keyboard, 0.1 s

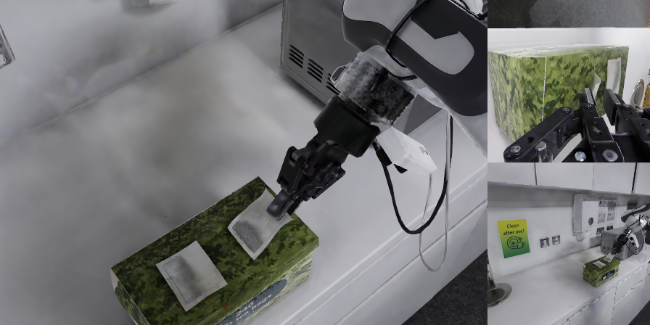R 47 626 408, -58 67 -47, -53 -74 -41, 18. Camera 805, 0 79 61, 100 0 0

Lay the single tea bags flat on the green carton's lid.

> x1
